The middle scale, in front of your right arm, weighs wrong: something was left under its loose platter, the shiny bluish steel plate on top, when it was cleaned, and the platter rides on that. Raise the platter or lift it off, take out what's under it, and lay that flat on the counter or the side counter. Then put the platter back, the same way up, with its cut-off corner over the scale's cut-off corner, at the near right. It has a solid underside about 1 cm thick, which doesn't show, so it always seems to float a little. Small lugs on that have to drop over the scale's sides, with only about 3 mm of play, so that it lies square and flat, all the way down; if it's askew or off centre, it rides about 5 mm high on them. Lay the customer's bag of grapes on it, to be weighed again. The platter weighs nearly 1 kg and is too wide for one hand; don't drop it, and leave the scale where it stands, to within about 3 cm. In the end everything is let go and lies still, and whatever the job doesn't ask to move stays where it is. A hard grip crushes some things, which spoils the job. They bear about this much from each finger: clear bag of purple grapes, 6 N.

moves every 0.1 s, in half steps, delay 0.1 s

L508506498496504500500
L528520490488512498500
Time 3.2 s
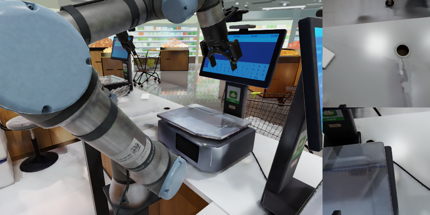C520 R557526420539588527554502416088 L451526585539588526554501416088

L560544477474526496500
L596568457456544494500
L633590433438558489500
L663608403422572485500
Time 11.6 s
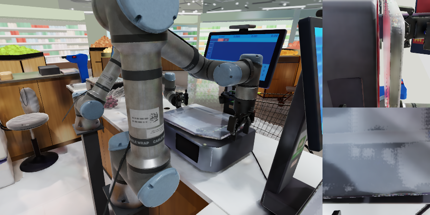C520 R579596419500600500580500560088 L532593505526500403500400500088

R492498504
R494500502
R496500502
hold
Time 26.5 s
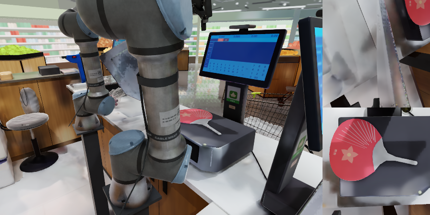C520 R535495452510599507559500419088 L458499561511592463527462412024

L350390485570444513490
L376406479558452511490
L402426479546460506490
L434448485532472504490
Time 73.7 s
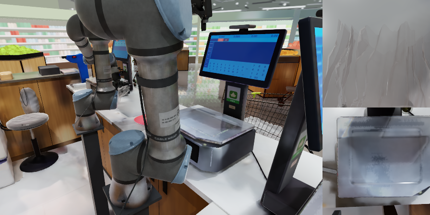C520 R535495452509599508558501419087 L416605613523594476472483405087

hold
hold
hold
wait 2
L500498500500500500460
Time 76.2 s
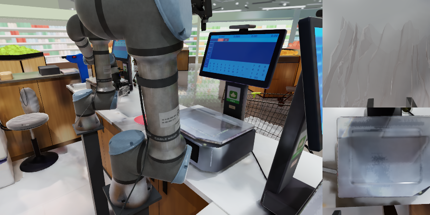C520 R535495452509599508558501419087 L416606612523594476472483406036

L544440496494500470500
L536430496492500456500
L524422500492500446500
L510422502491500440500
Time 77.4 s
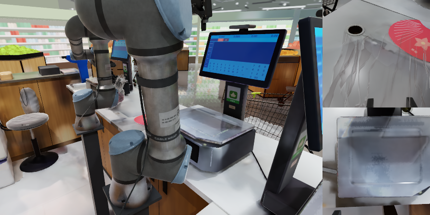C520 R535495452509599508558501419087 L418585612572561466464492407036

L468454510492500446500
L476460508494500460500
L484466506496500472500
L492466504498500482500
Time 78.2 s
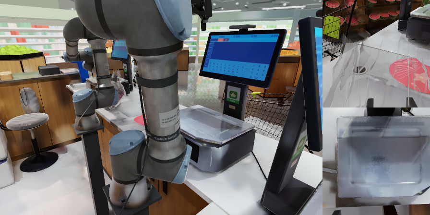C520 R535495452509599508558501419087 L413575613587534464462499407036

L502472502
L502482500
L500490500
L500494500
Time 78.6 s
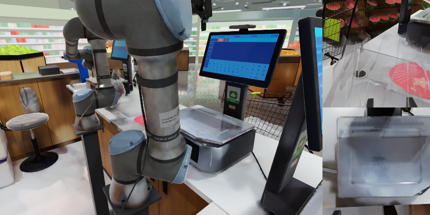C520 R535495452509599508558501419087 L414571613587534464462498407036

hold
hold
hold
hold
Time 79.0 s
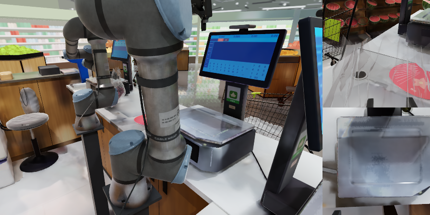C520 R535495452509599508558501419087 L414570613587534464462499407036

hold
hold
hold
hold
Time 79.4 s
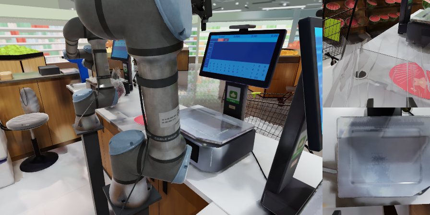C520 R535495452509599508558501419087 L414571613587534464462499407036

hold
hold
hold
hold
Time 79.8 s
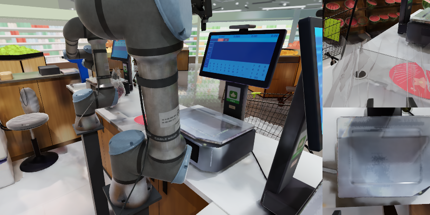C520 R535495452509599508558501419087 L414571613587534464462499407036

hold
hold
hold
hold
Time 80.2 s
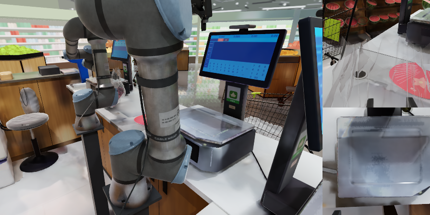C520 R535495452509599508558501419087 L414571613587534464462499407036

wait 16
R502494488
R504490478504498500500 L502500500
R506486468506496500500
R508482460508496500500 L504498500
R508482458508496500500 L504498498
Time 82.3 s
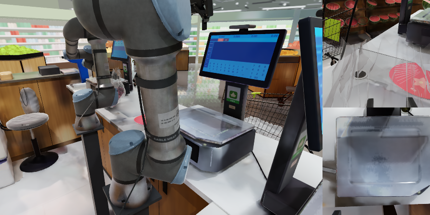C520 R535494449509599509559501419087 L414571613587534464462499407036

R508482456508496500500 L504498498
R508482458508496500500 L504498498
R508482458508496500500 L504498498
R508482456510496500500 L504498496
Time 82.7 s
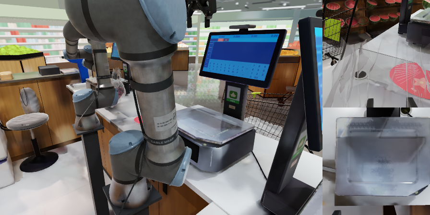C520 R536492444509599512560504420087 L414571613587534464462499407036

R510482456510496500500 L506498496
R510482456510494500500 L506498496
R510482456510494500500 L506498496
R508482456508494502500 L506498496
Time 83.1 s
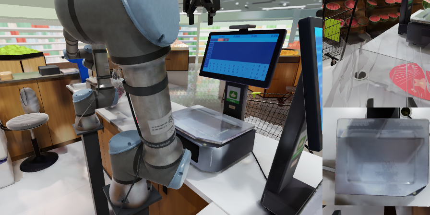C520 R537490440509598516561507421087 L414570613587534464462499407036

R508482458508496502500 L506498496
R508482458508496502500 L506498496500502500500
R508480456508496500500 L506498496
R508480456510496500500 L506498496
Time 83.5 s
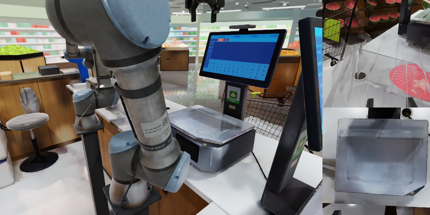C520 R539488434508598519563510423087 L415570613587534464462499407036

R508480454510496500500 L506498496
R508480456510496500500 L506498496
R508478456510494500500 L508498496
R508480458510494500500 L508496496500502500500
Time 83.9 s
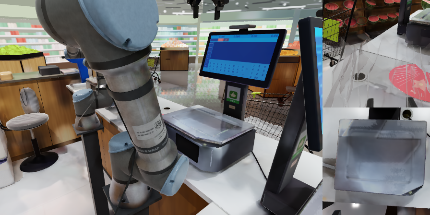C520 R540485429507597523564513425087 L416570612587534464462499408036

R508480458508496500500 L516494490500504500500
R508480458508496500500 L522490484
R508480460508496500500 L530486480500506500500
R508482460508496500500 L534484476500508500500
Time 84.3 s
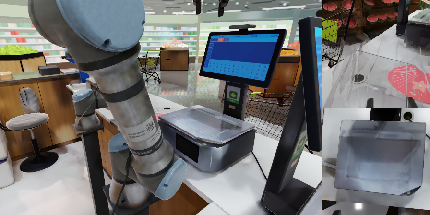C520 R541483424507596527566516426087 L418569611586534463461499408036

R508482460508496500500 L536482476500508500500
R508482460508496500500 L538482474500508500500
R508482460508496500500 L538480474500508500500
R508484464508496500500 L536482476500508500500
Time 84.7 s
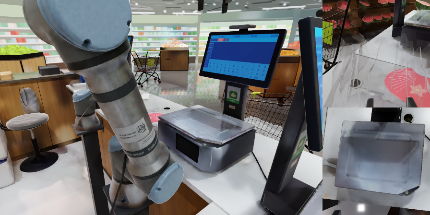C520 R542481419506595530567518428087 L422567609585535460458499409036

R506488474506496500500 L536482474500508500500
R504492482 L536482474498508500500
R502496490 L536484472498508500500
R500498496 L536484470498508500500
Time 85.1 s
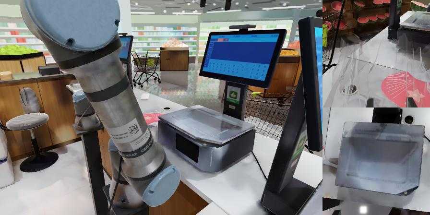C520 R543479415506594533568520430087 L426564606583535457455499411036

L536484470500508500500
L536482470500506500500
L536482470500506500500
L534484472500506500500
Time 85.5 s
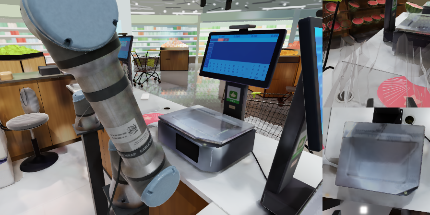C520 R543479415505594533568521430087 L430563603582535455452499412036

L534484470500506498500
L532484470500508498500
L534484468500508500500
L534484468500508500500
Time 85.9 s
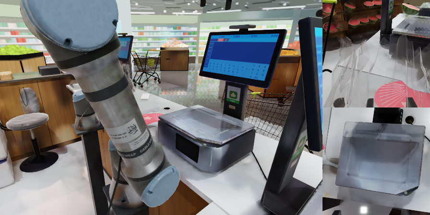C520 R543479415505594533568521430087 L435560599581534452450499414036

L534484468500508500500
L534484468498508500500
L534484468498508500500
L532486470498506500500
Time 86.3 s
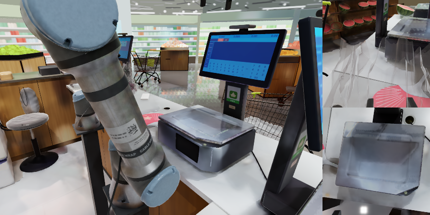C520 R543479415505594533568521430087 L439558595579534450447499415036

L532486468500506500500
L532486468500506500500
L532486466500506500500
L532486466500508500500
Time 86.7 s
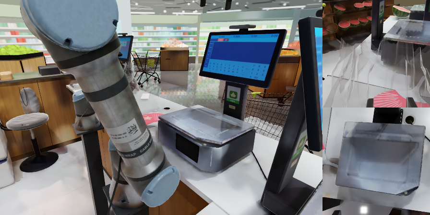C520 R543479415505594533568521430087 L443556591578534447444499417036

L534486466500508500500
L534486466500508500500
L534484466500508500500
L532486468500506500500
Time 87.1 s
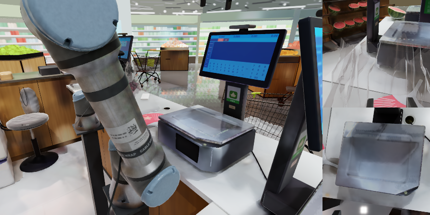C520 R543479415505594533568521430087 L447554587576534445442499419036

L530486466500506500500
L530486466498506500500
L530486466498506500500
L532486466498508500500
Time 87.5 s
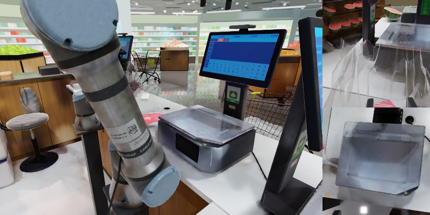C520 R543479415505594533568521430087 L451553584575535443440499420036

L532486466500508500500
L532486464500508500500
L532486464500506500500
L530486466500506500500
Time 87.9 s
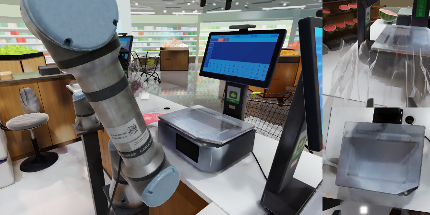C520 R543479415505594533568521430087 L454551580573534441437499422036

L530488466
L530488466500506500500
L530488466500506500500
L532488464500506500500
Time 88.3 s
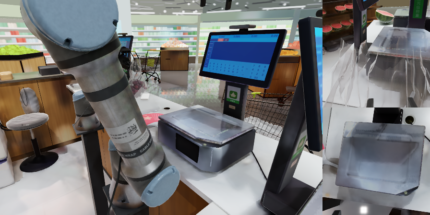C520 R543479415505594533568521430087 L458549575571534439435499424036

L532486464500508500500
L532486464500508500500
L532486464498508500500
L530488466500506500500
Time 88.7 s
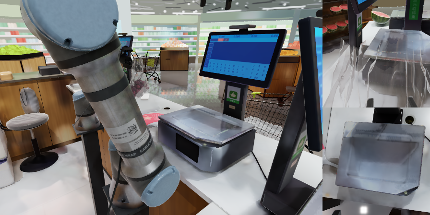C520 R543479415505594533568521430087 L462548571569534437433499426036

L530486468
L530488466500506500500
L530488466
L530488464500506500500
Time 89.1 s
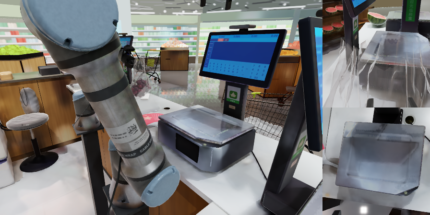C520 R543479415505594533568521430087 L466546567568534435431499427036

L530488464500506500500
L530488464500506500500
L530488464500506500500
L528488466500506500500
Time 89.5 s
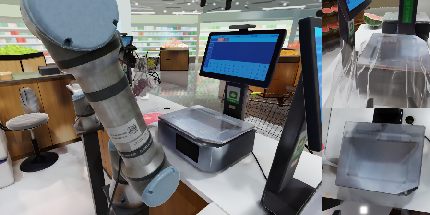C520 R543479415505594533568521430087 L470544563566534434429499429036

L530488466500506500500
L530488466
L530488466500506500500
L530488466
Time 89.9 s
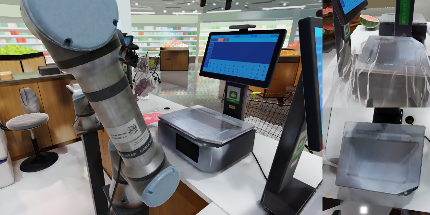C520 R543479415505594533568521430087 L473543558565534432428499431036

L530488464500506500500
L530486464
L530486464500506500500
L530488466
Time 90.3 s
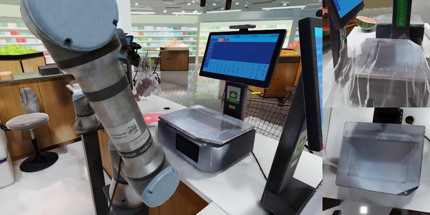C520 R543479415505594533568521430087 L476542554563534431426499432036

L530488466500506500500
L530490466
L530490466500506500500
L530488464
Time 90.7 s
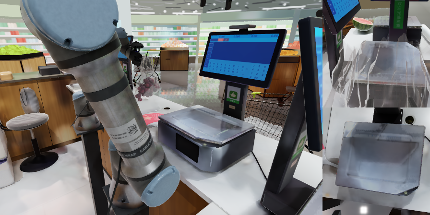C520 R543479415505594533568521430087 L480540549561534429425498434036

L530488464500506500500
L530488464
L530488464502506498500
L528490466
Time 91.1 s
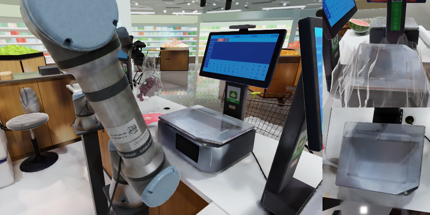C520 R543479415505594533568521430087 L484539545560534427423498436036

L528490466
L528490464500504500500
L528490464
L530490462500504500500
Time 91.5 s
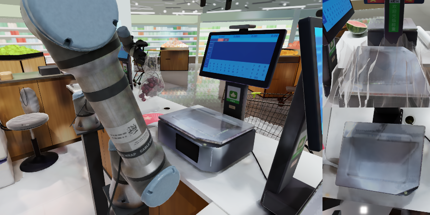C520 R543479415505594533568521430087 L487538541559534427422499437036

L530490462
L530490462500506500500
L530490462
L528492464
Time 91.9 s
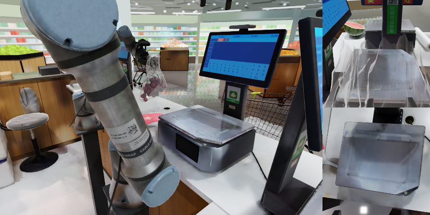C520 R543479415505594533568521430087 L491536536557534425421499439036

L530492466500504500500
L530492466
L530492464500504500500
L530490464
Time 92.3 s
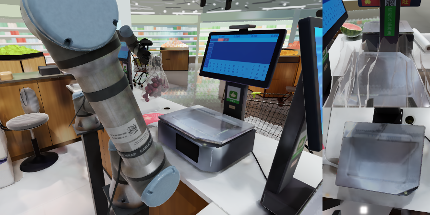C520 R543479415505594533568521430087 L494535531556534424420498440036

L530490462500504500500
L530490462502504498500
L530490462502504498500
L528492464
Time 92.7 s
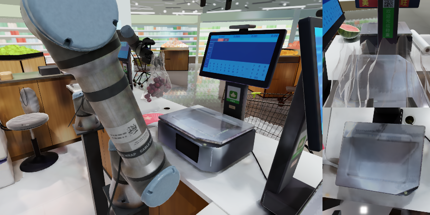C520 R543479415505594533568521430087 L497535527555534424419498441036

L528492464500504500500
L528494464
L528494462
L530496462500504500500
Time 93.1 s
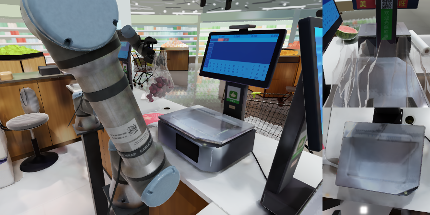C520 R543479415505594533568521430087 L501533523554534423418499443036

L530496462
L530496460
L530496460500504500500
L528496462
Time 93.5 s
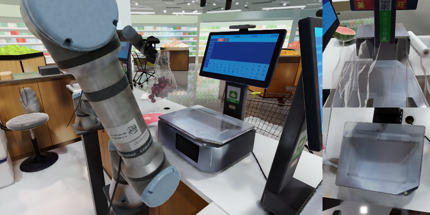C520 R543479415505594533568521430087 L505533518552534422417499444036

L528496462
L528496462
L528498462500502500500
L528498462
